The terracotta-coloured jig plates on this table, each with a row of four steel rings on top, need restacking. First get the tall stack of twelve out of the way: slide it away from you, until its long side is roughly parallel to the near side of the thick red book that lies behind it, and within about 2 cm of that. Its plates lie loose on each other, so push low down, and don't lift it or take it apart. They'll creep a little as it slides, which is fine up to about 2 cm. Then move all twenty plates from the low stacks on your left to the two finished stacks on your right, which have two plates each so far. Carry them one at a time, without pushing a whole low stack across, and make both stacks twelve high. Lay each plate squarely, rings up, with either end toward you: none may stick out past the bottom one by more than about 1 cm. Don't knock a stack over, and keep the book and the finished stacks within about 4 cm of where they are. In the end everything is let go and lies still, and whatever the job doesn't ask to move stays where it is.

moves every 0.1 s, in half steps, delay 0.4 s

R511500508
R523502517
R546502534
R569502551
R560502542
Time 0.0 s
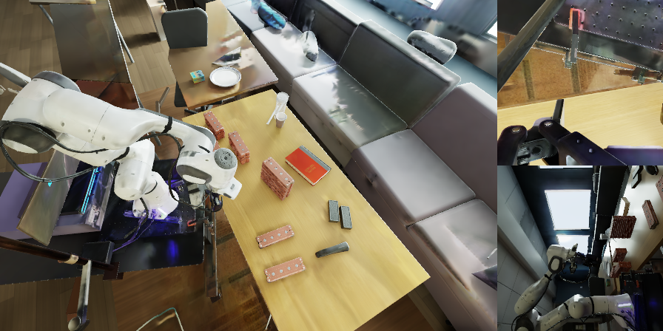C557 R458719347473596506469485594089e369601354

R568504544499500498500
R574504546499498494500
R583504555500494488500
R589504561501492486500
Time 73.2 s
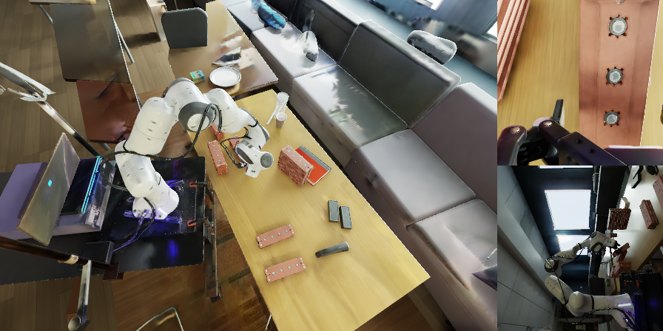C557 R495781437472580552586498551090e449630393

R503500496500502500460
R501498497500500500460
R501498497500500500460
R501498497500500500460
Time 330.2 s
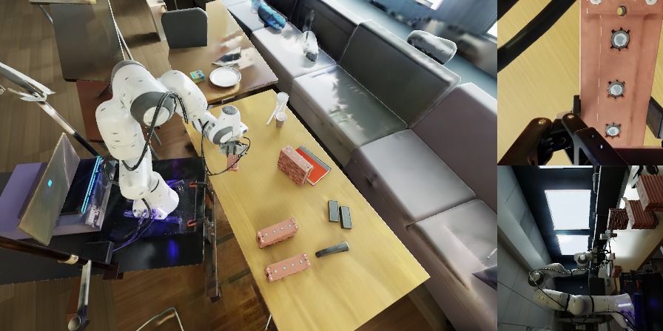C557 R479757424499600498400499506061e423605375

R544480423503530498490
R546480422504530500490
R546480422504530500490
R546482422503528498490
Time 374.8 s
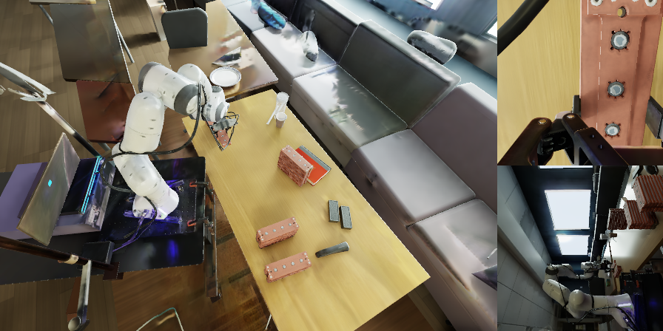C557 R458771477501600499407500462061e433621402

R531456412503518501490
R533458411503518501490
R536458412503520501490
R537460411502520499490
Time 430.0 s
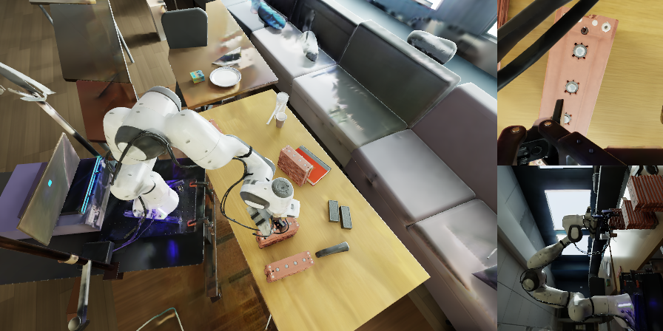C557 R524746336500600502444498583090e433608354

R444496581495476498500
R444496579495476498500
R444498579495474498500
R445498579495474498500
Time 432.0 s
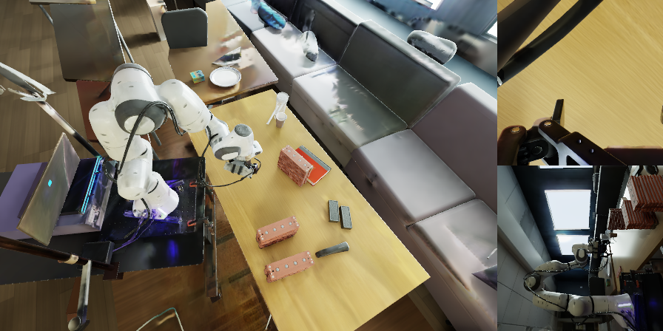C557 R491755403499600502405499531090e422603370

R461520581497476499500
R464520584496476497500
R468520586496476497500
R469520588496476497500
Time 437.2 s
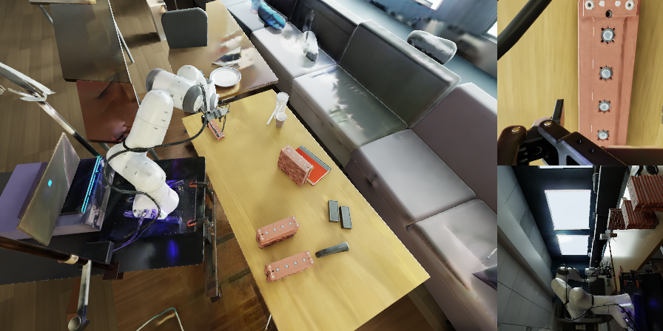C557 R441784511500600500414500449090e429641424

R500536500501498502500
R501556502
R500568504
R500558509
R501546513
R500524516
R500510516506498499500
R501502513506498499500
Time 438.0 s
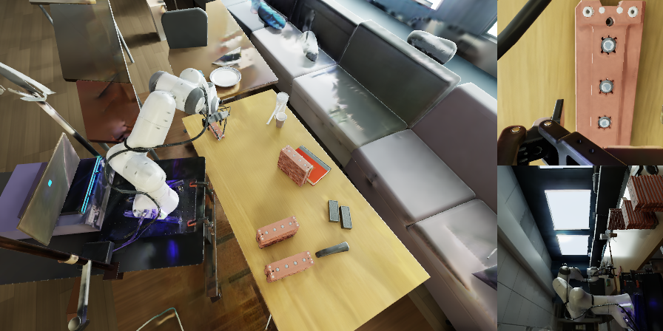C557 R441791509500600497414498449090e430645425

R500500512
R500500509
R500500509
R500500504504500500460
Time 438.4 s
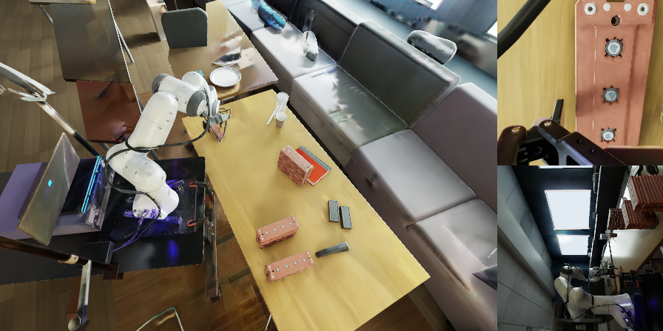C557 R441795509500600498415498448090e430648427

R499502503503500501460
R497502499500500500460
R498500497500500500460
R498500497500500500460
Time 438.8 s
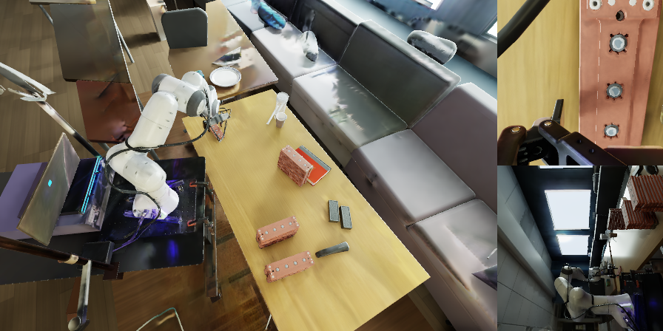C557 R441794511500600500415500448087e430649427

R499498498500500500460
R499498498500500500460
R499498498500500500460
hold
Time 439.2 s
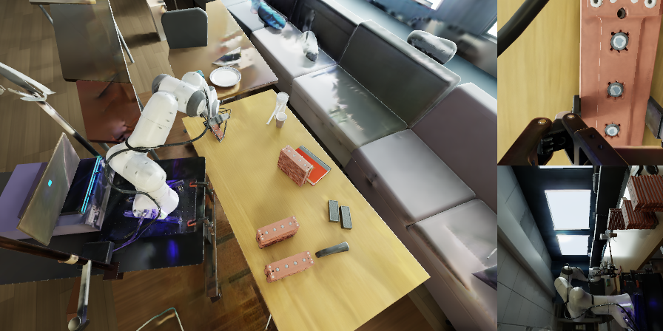C557 R441795511500600500415500448061e430649427

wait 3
R499482498
R499466498
R510448476
R520432457
R532426434500502500490
R540428416499506503490
R541432409499508503490
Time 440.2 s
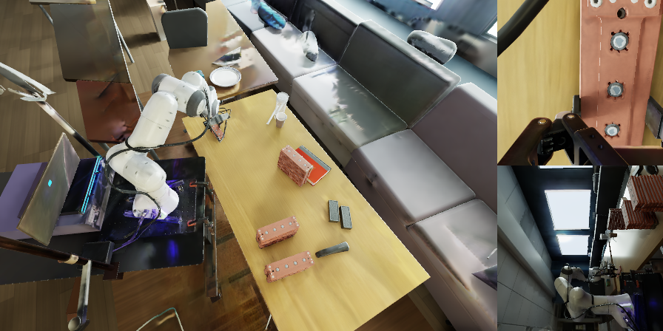C557 R441794511500600500415500448061e430647426

R539438405499510503490
R533442406499512503490
R529444408500512504490
R530446410502516503490
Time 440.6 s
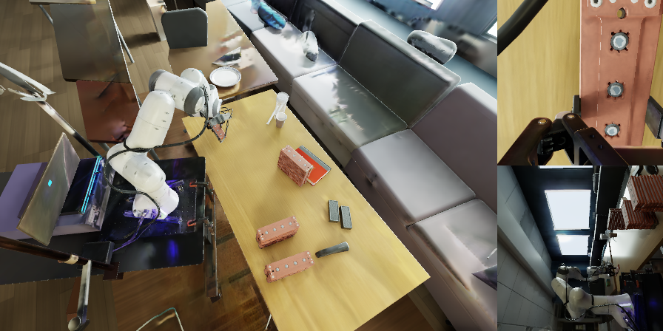C557 R447786502501600500413501451061e431639420

R530446410502518503490
R531448412501520502490
R533448411501522502490
R534450413501524502490
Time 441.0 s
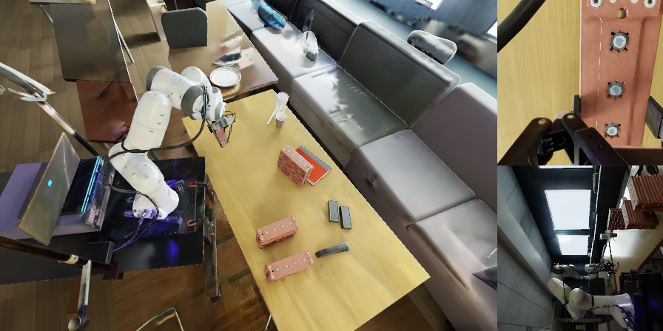C557 R454781489501600500410501457061e433631413

R534450413501526502490
R536452412501526502490
R536452413501528502490
R535454414501528502490
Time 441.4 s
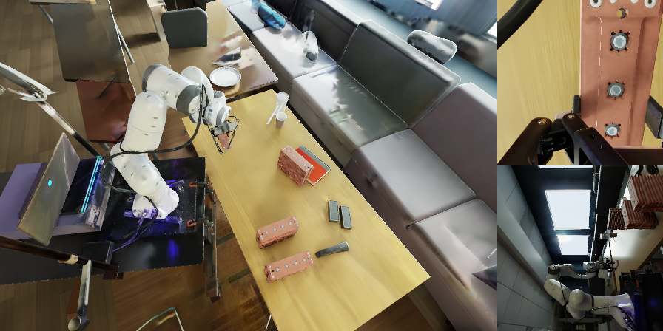C557 R460777476501600500406501467061e434624405

R536454416500528500490
R536454416500530500490
R537456418502530499490
R537456418503532501490
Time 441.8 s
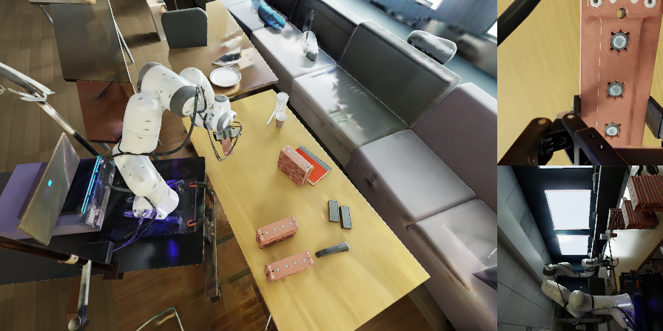C557 R466773463500600500402500480061e433619398

R537456415503532501490
R538458417500532500490
R538458417500532500490
R538458420502532499490
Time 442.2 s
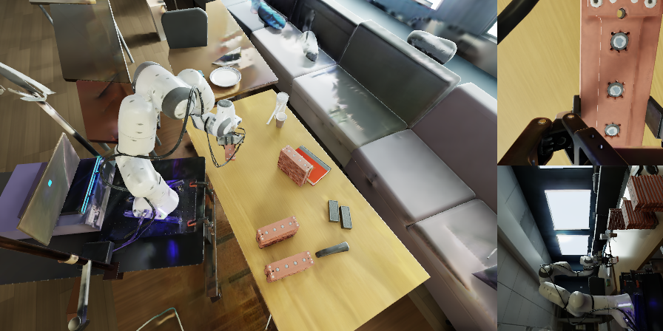C557 R473770450500600499400500494061e432614391

R536460421502532499490
R538460420502532499490
R539460419503532501490
R539460419501532502490
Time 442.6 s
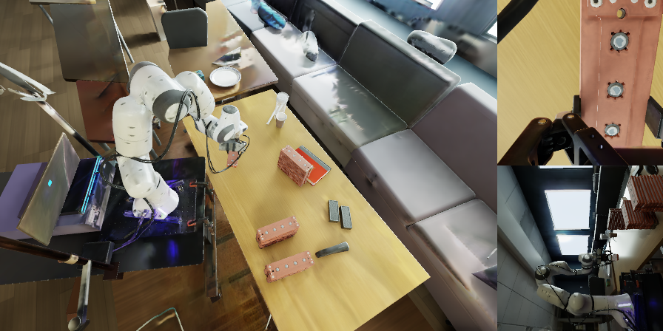C557 R478767438500600499400500508061e431611385

R539462419501532502490
R538462417501530502490
R537464418499530503490
R536464416499530503490
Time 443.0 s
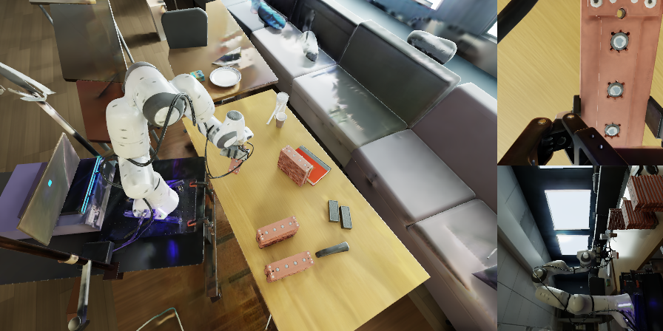C557 R486763424501600500404501528061e429608379

R536464416499530503490
R534464417500530504490
R535464419500530504490
R535464419500530504490
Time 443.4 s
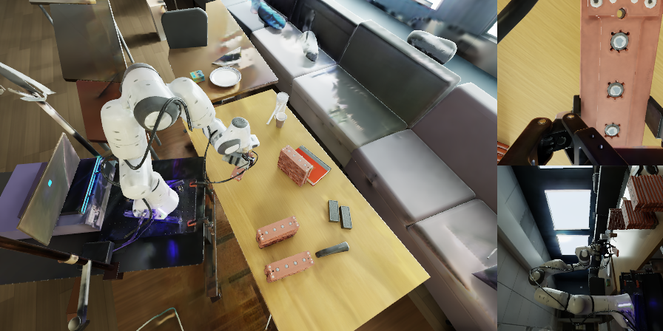C557 R493760411502600500410501543061e427607374

R536464421500530504490
R539464421500530504490
R541464422501530506490
R543466426501530506490
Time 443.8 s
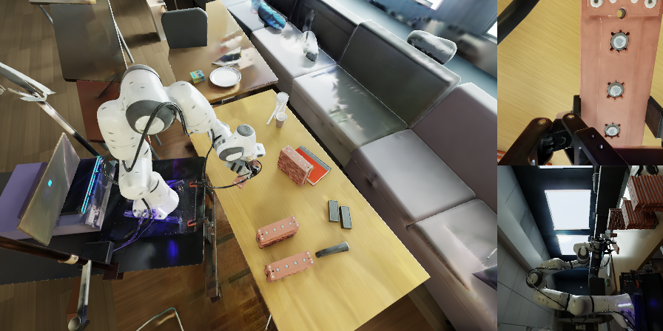C557 R498758399502600500417502555061e427606371

R545466425501530506490
R545468425501530506490
R546470426503528505490
R548472425503528505490
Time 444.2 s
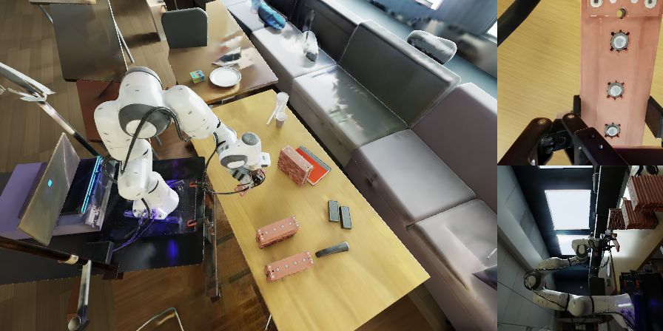C557 R505755384502600499427502569061e426605367

R548474425503526505490
R549476427503526505490
R550480426503524505490
R552484425504524507490
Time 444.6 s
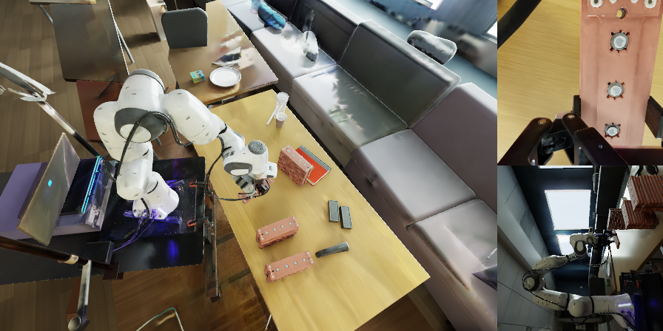C557 R511752371503600499438502578061e426605364

R553488427504524507490
R555490426504522507490
R557490425504520507490
R557492425504518507490
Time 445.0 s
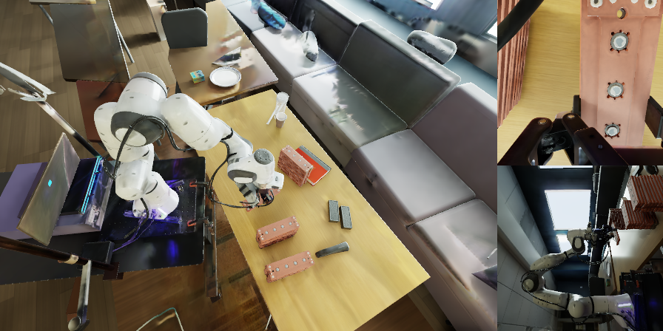C557 R517749358503600499448503586061e428605361

R557494425504516507490
R556496428506514506490
R543498451506510506490
R540500457506504506490
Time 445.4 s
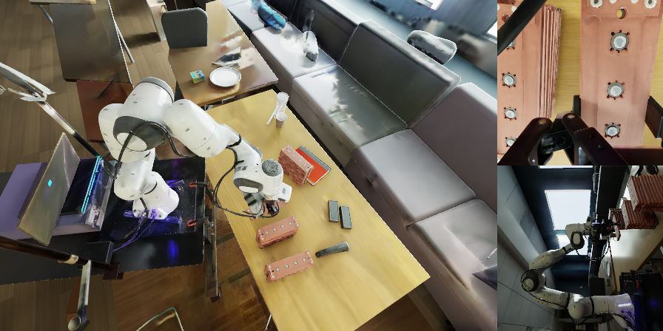C557 R523747345503600498458503591061e431607358

R537502463506500506490
R536502466506498506490
R531500474506496506490
R529502477507496505490
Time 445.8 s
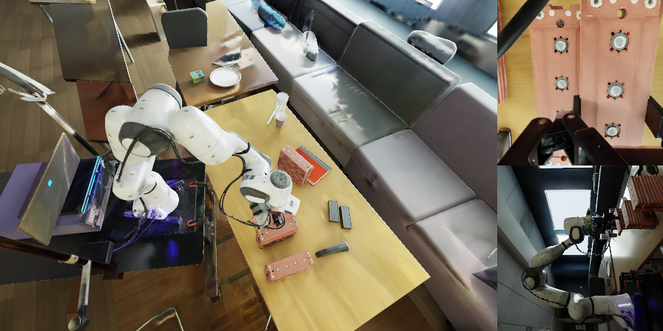C557 R528747335503600497465503594061e435609356

R524504482507496505490
R522504486507496505490
R520504487507496505490
R518502492507496505490
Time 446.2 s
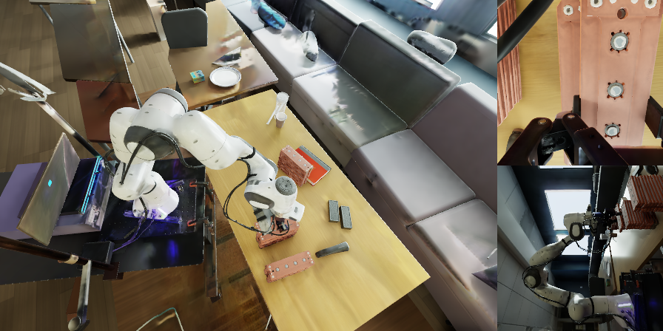C557 R532747329502600497466504594061e438612354

R518506495507496505490
R516508496507496505490
R513510499507496505490
R512506500507496505490
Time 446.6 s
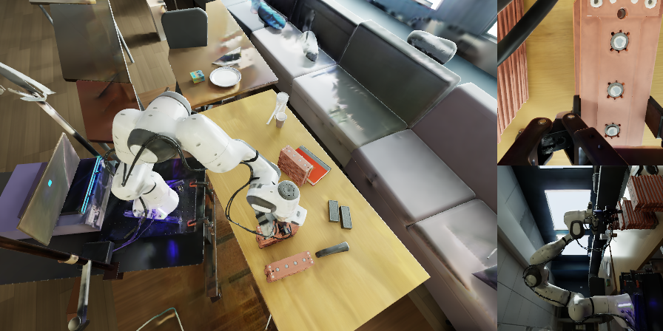C557 R534748326502600497467504594061e440613353

R511502503507496505490
R512498505506496503490
R512496505506494503490
R510496506506494503490
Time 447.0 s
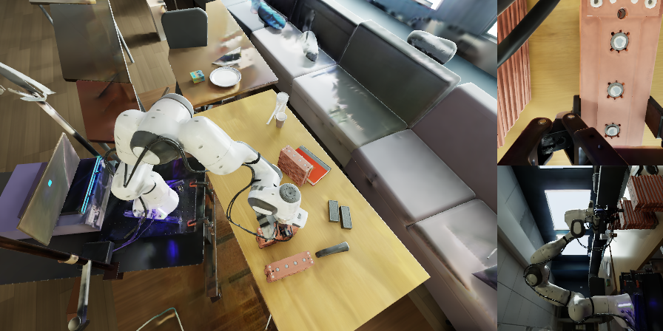C557 R534750324502600497467503594061e441614353

R510498506506496503490
R507500505
R505502504
hold
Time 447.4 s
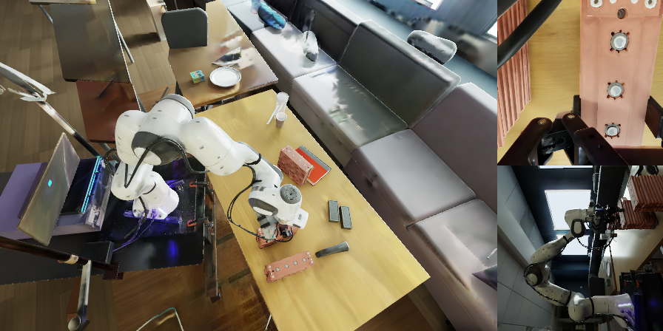C557 R535750324501600498465502594061e442615353

hold
hold
hold
hold
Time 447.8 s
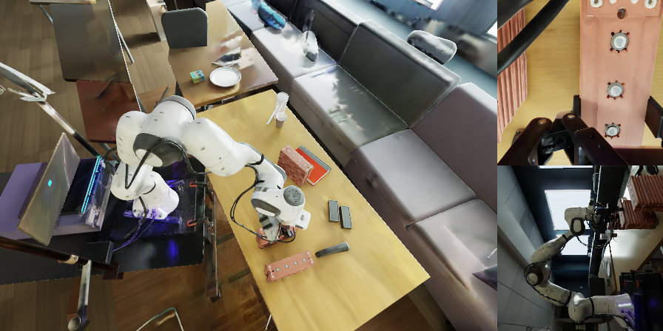C557 R536750325500600500464500593061e443615352

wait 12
R497508499
R496518500
R496518500
R497516499
R502512499497500499514
R503512498499500498512
R505510497499500498512
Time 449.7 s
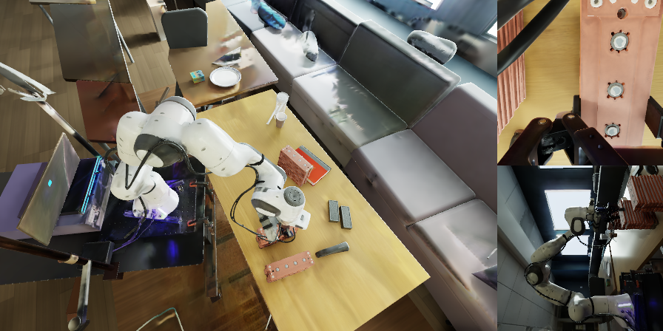C557 R535751325500600501465499594061e443616352

R506510499499500498505
R503510498
R502508499
R500504500
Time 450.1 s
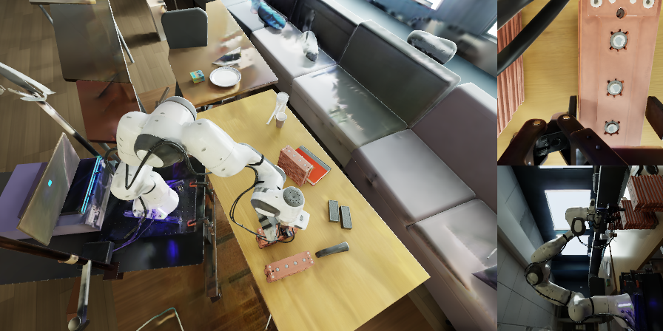C557 R535751325500600500465499594073e443616352

hold
hold
hold
hold
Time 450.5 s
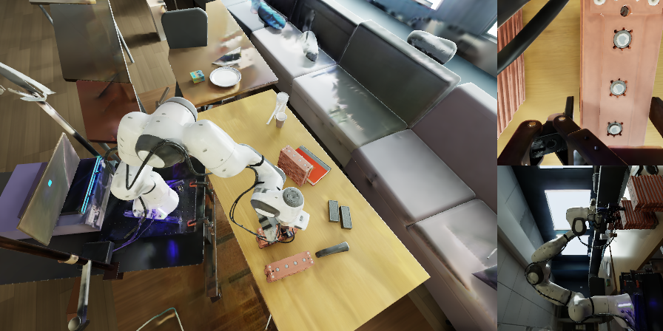C557 R535752325500600500465500594073e444616352

R501484502500500500517
R501470502500500500517
R498440501500500500514
R493414499500500500505
R480382497
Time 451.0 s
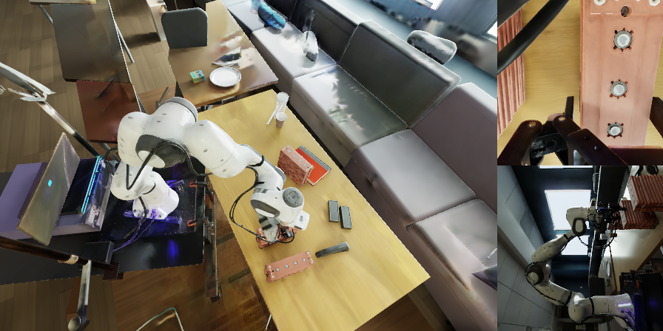C557 R535753325500600500465500594075e443616352

R469362494
R459364488498500505500
R452376488497500506500
R452406488497500506500
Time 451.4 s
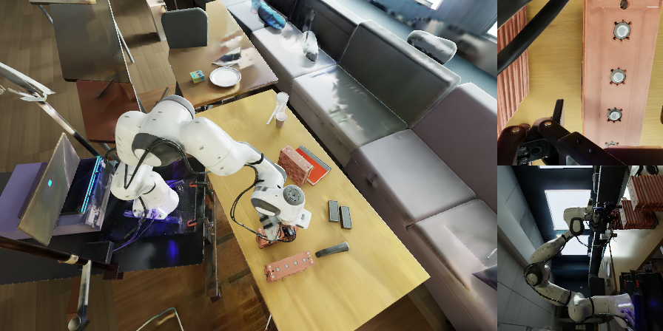C557 R537745325503600501465500594090e440613352

R453432490497500506500
R458462491495500507500
R465482494495500507500
R470492496495500507500
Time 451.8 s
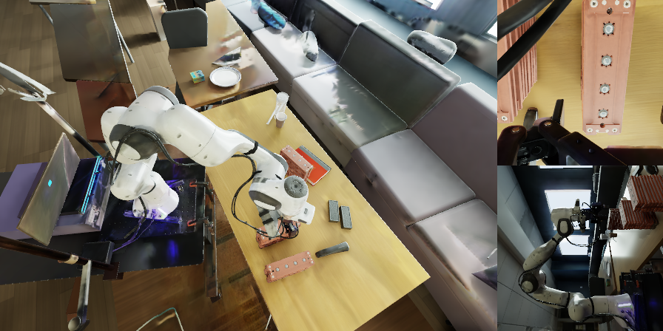C557 R535726324503600502465500594090e431607353

R473496497495500507500
R475494496497500506500
R476492495497500506500
R482492496497502506500
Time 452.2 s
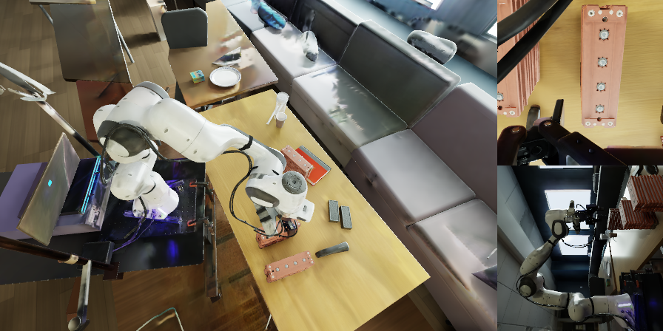C557 R533722323503600502465500594090e426605353

R487492498
R494494501
hold
hold
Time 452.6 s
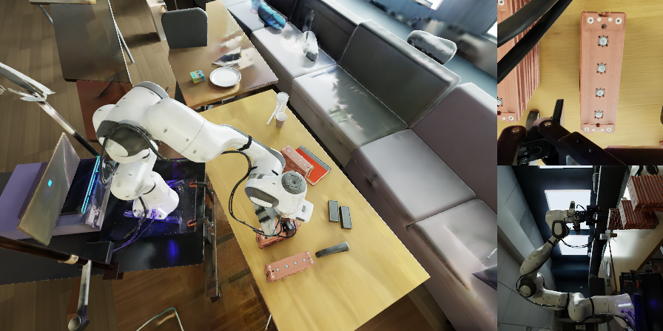C557 R531722323501600501464500593090e426605353

hold
hold
hold
hold
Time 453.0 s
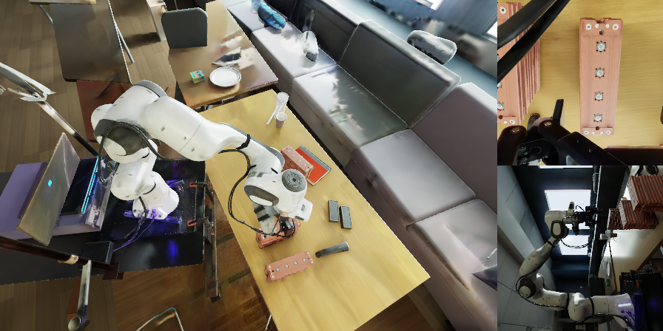C557 R530721323500600500465500594090e425604353

hold
hold
hold
hold
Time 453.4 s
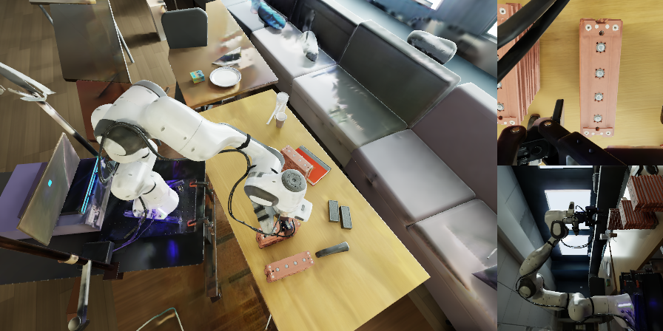C557 R529721323499600500465500594090e425604353

hold
hold
hold
hold
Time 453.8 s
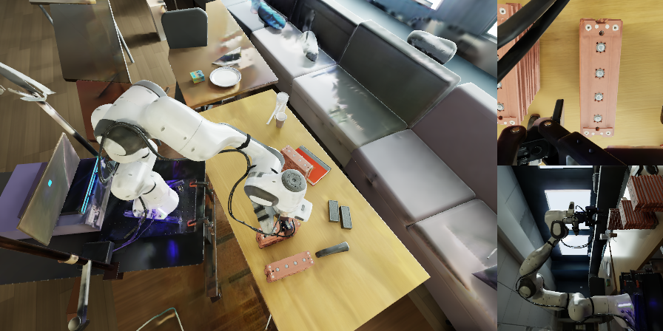C557 R529721323499600500465500594090e425604353

hold
hold
hold
hold
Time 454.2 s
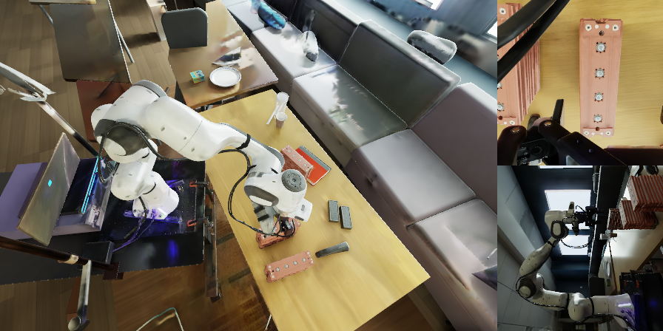C557 R529721323499600500465500594090e425604353

done
